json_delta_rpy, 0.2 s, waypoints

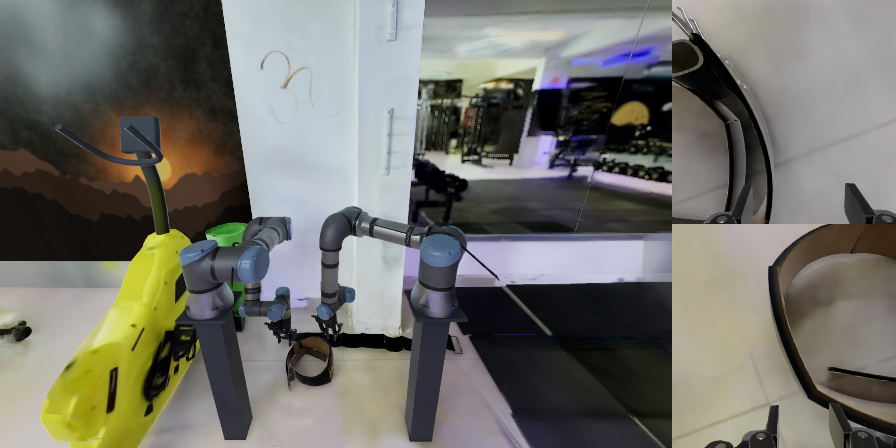R 349 -9 163, -22 -5 -97, 34 93 -12, 38. L 352 247 127, -12 3 -99, 35 94 -1, 65. Camera -740 -78 1212, 94 2 -34, 2 -100 -2

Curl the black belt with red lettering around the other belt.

{"right": {"position": {"x": 6.1, "y": -2.6, "z": 3.4}, "rotation": {"roll": -0.5, "pitch": -1.5, "yaw": -8.6}, "grip": 0.42}, "left": {"position": {"x": 20.4, "y": 3.3, "z": 3.9}, "rotation": {"roll": 0.5, "pitch": 2.2, "yaw": -8.1}, "grip": 0.85}}
